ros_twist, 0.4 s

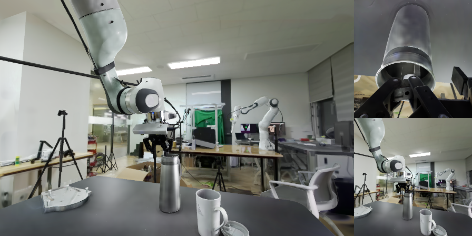R 659 43 226, 31 6 -95, -18 98 0, 46. Camera 88 -305 353, 90 42 8, 42 -91 0

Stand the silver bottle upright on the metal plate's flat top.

twist: {linear: {x: -0.001, y: 0.001, z: 0.002}, angular: {x: 0.00, y: -0.01, z: -0.01}}
gripper: {position: 0.005}
